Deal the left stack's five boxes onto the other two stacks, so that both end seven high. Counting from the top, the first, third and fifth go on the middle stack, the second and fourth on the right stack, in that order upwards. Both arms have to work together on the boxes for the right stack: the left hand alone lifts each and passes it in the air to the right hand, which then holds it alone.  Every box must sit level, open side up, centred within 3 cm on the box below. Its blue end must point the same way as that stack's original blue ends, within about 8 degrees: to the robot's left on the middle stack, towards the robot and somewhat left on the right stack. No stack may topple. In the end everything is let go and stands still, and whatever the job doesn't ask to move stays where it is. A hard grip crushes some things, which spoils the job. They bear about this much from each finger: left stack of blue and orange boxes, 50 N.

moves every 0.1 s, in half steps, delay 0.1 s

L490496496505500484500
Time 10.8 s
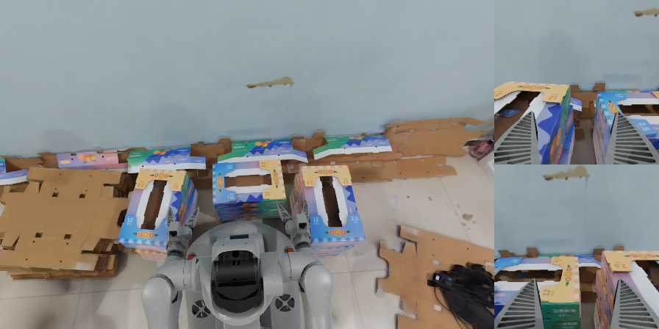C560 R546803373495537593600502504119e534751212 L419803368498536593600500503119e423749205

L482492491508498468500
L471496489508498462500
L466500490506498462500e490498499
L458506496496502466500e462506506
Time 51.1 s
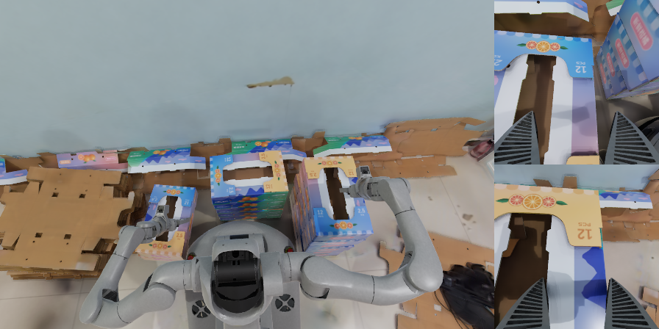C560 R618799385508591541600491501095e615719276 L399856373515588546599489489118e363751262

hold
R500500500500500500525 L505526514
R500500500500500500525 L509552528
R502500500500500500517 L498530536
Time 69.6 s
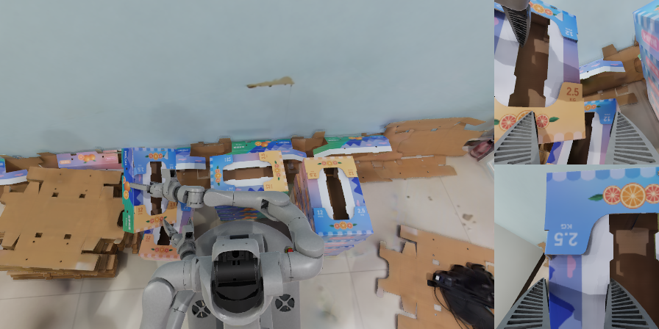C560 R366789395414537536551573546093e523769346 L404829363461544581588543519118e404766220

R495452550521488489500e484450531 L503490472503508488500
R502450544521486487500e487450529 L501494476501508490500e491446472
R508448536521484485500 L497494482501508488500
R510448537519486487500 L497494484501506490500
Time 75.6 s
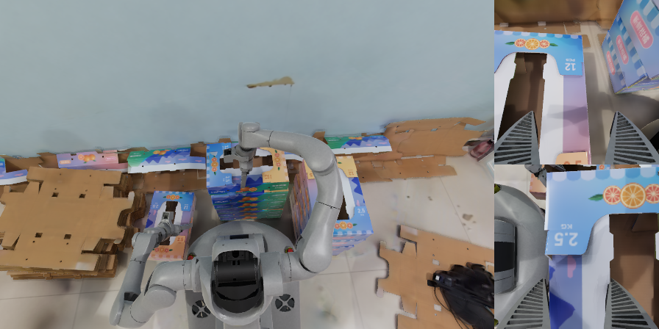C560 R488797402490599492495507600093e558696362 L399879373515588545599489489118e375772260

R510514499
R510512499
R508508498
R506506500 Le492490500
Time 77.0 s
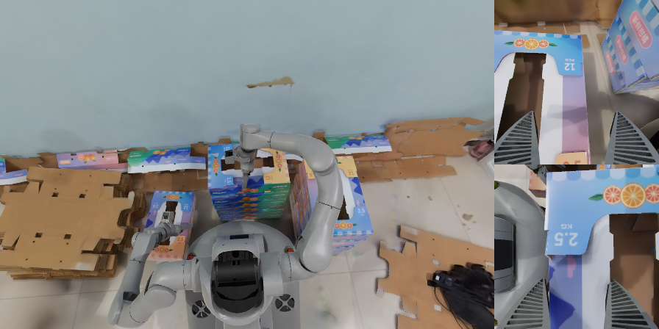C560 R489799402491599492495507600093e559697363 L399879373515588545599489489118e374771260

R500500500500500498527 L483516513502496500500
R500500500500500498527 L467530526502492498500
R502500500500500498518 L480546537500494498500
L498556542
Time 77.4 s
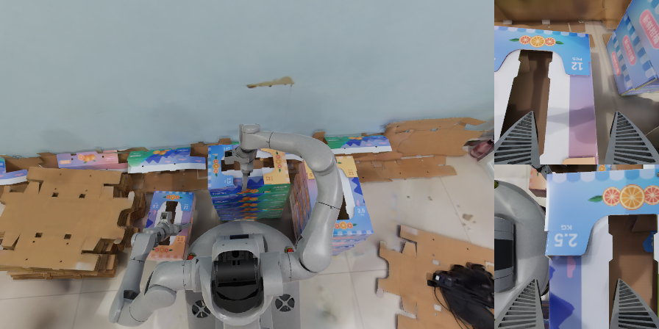C560 R489799402491599492495507600118e558696363 L395885376514588546599488493118e375773263

L504534534
L503520528
L505522520
L505514514502500500494
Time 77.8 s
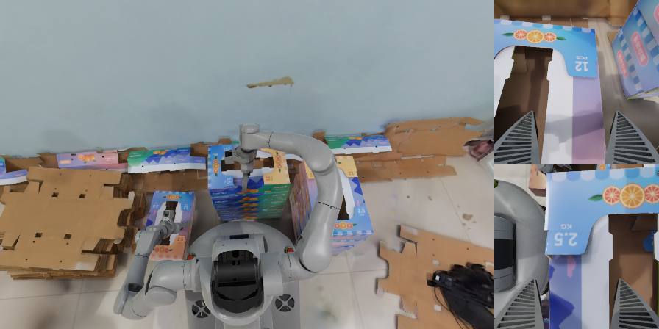C560 R489799402492599492495507600119e558696363 L396892380514588546599488493118e376776268

L503502510502500500494
L504500504500500500488
L502500504500500500488
L500500502500500500488
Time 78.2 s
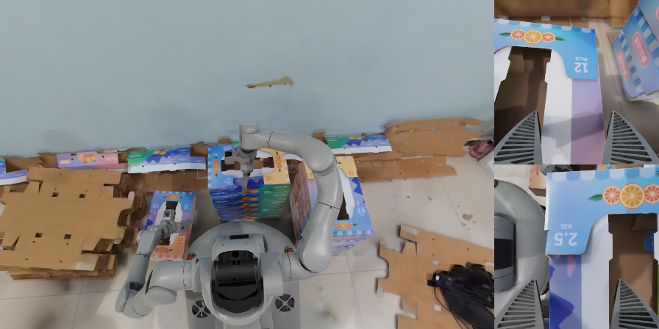C560 R489799402492599492495507600119e558696363 L396893381514587547599488493102e376776270

L502502500500502500488
L502500500500502500488
L504500500500500500488
L502500500500500500494
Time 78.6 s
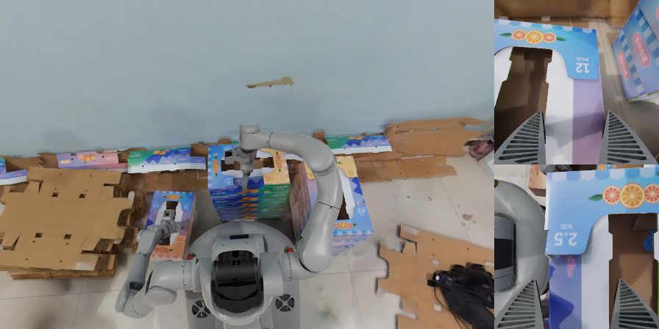C560 R489799402492599492495507600119e558696363 L396893381514587547599488493094e376776270

L502500500500500500494
R500492502 L502500500500500500494
R500484502 L502500500500500500504
R502470504504500502500 L502492500
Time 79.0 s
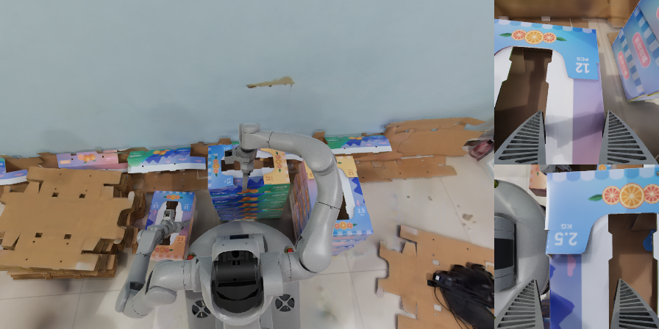C560 R490798402492599492495508600119e559695362 L396893381514587547599488493094e376776270

R504460504506500502500 L500484500
R502446504506502500500 L498468500
R498436504508500502500 L496458498
R498440502508500502500 L498452498
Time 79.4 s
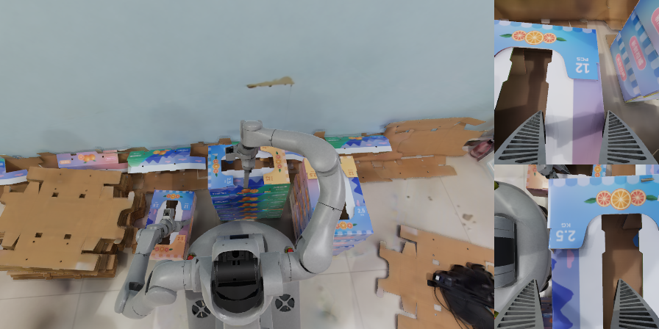C560 R491789403492600496496503600119e560691360 L396887382514587547599488493094e376776268

R498448502 L498448498
R496468500 L498466498
R494486502 L498488498
R494496500
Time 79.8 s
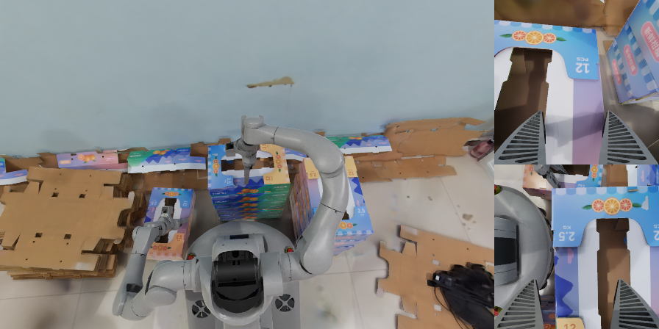C560 R492783403492600498496502600119e561687358 L397881381514587546599488493094e375774267

R494496500
R494496500
R494496500
R494498500
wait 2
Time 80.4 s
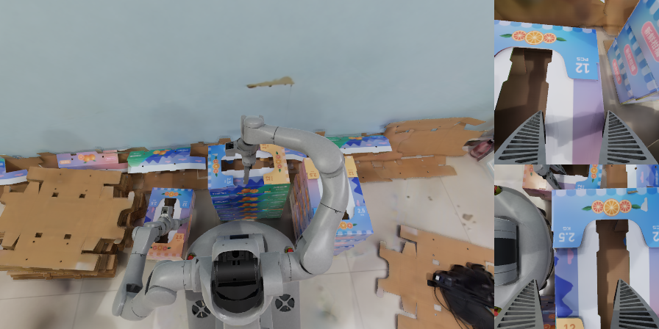C560 R491782403491600498496501600119e563687358 L396881381514587547599488493094e375774266

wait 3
R498494504504494508500 L500480498502500502500
R496486510505488516500 L500460498506498504500
R495484514507486520500 L502444498512498509500
R493486516507484522500 L506436494515498511500
R495490514505486520500 L506442492514500509500
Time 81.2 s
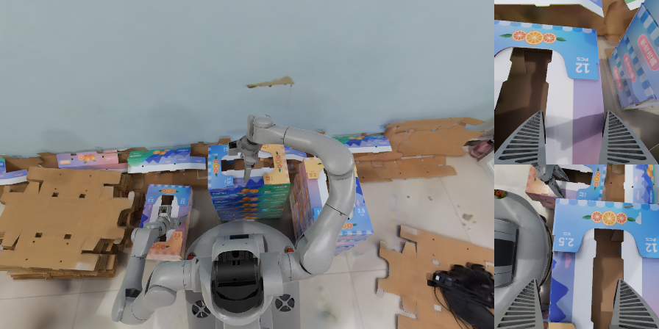C560 R489779406478598501486496599119e571689355 L395869382508584553600495494094e376773260

R495494512505486522500 L506442500516502509500e500480456
R496500510505484524500 L499434510519502513500
R498502508505486520500 L502442508517502511500
R497504510505488520500 L501442512517502511500
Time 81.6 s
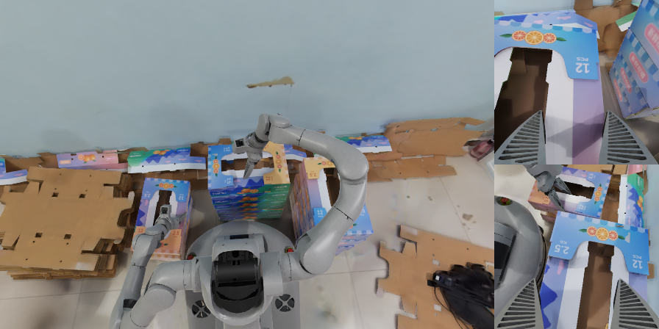C560 R487777409463593503476488596119e581694352 L396857383503578562600503492094e376770252

R495504512507486522500 L501434520521504511500
R498506508505488520500 L501442520519504511500
R498506506505486520500 L503446520517506511500
R496504510507484522500 L501438528519508511500
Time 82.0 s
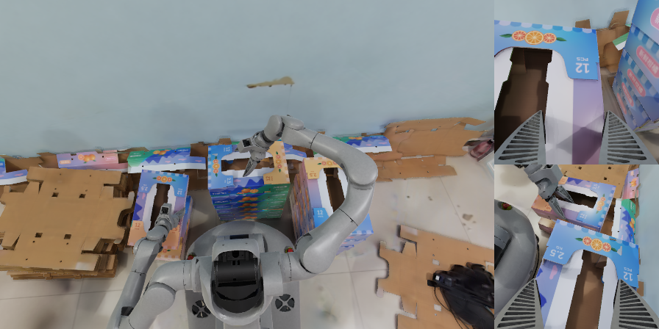C560 R485776411450586503469479593119e588701349 L396846387499570572599512490094e376767247

R496504510505488520500 L501442528518508509500
R493504512507488520500 L504444530515510511500
R491500514509486524500 L504438536517512513500
R494502510507488520500 L502444532518510509500
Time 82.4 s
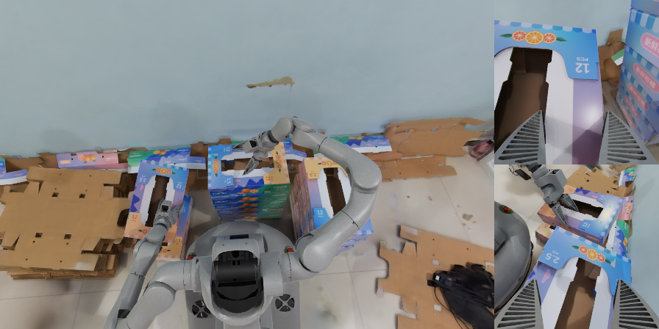C560 R483775413437577502463468587119e592708346 L395834393498560580597521486094e374763246

R493504512509490520500 L504446532518512509500
R489500513511488523500 L506442538517514511500
R494502510509488520500 L504450534515512511500
R492504510509488520500e502548500 L504450536515512511500
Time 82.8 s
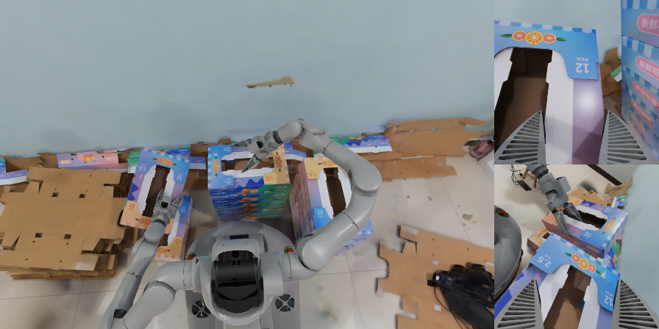C560 R481774415426567501462456581119e594716345 L396823400501551586594529481094e372760247

R489502513511488523500 L506446542517514513500
R494510510507490520500 L506450538515512511500
R490510507509490520500 L510448539515512511500
R483504511515490523500 L512442545517514515500
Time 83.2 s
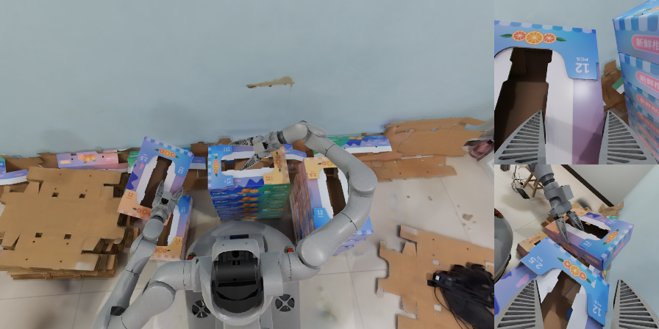C560 R479772418417555500463444574119e593724346 L398814406505543590590538477094e369758250

R488506507511492519500 L510448541513512513500
R486506505511492519500 L516452541513512513500
R481502511515492523500 L518444545517514515500e491500530
R484506507513494519500 L518452539515512513500
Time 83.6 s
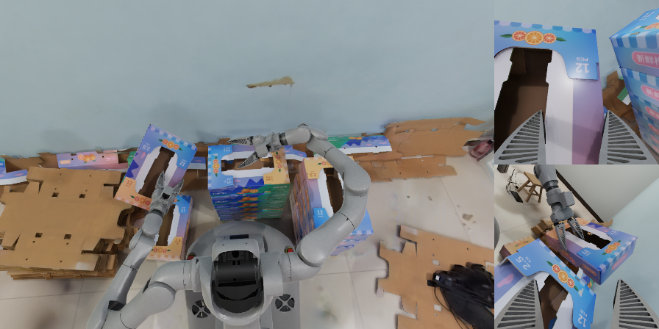C560 R475771421409542500468431565119e590731348 L400804414510534594583549474094e367756255

R482508505513494519500 L520452539513512513500
R478500509517496523500 L526448545515514517500
R482506505513496519500 L522452539513512515500
R482506503515498519500 L526454537513512515500
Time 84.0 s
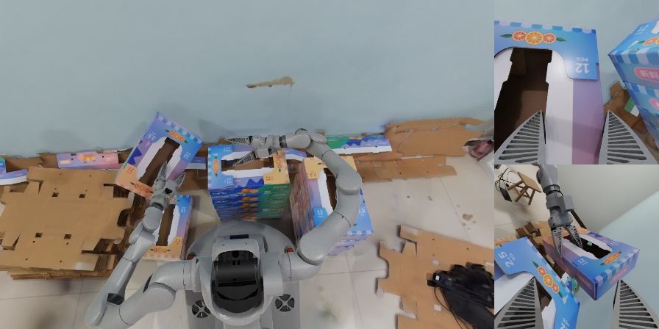C560 R472770423404529501477420556119e586738350 L404795422514527595576559472094e364755261

R478500509519500521500 L534450542513512517500
R482506503515500517500 L530454538513510515500
R480504503515502517500e478550495 L530452538513510519500
R478498507519504521500e476556493 L540454540513510521500
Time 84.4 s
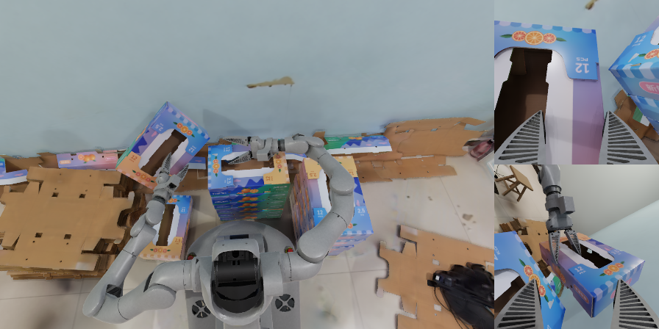C560 R468768425402517505487412545119e582745351 L410789427518522596569567471094e362753268

R482512503513504517500 L534456536513508519500
R482508503513506515500 L536456536513508519500
R478494507519510517500 L546456536513508521500
R482500505515508515500 L538456534511506519500
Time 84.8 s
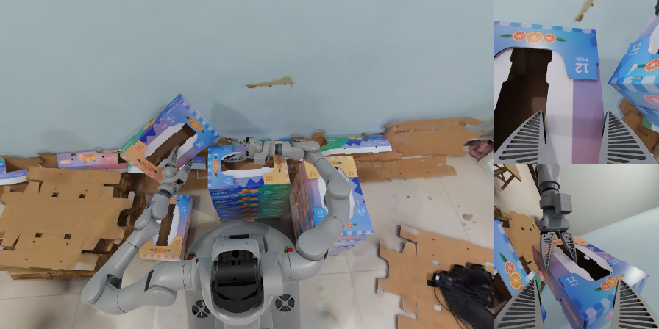C560 R463765427401502511501405530119e579753349 L420783434522518596556578472094e361751278

R486500505513510513500 L544452532513504521500
R484490509517514515500 L554456533513504523500
R486492507515514513500 L547450530513504519500
R490492507516516509500 L546446532513502519500e509518553
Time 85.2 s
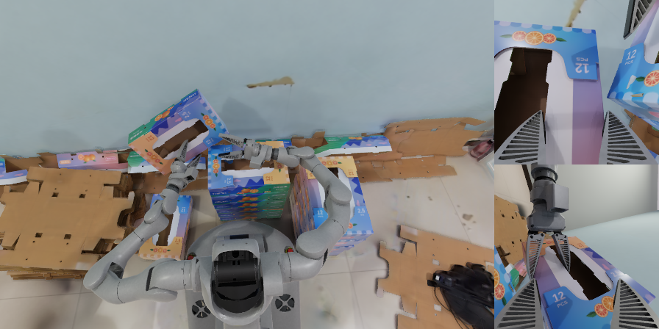C560 R460762428402491518513402518119e580758345 L429777439523515596544586476094e361750289

R492482510518520509500 L559458529511502523500e517526561
R496482508514518509500 L553454527511502519500
R502478506512522505500 L553450529513502517500
R508464508514526501500 L563460527511502521500
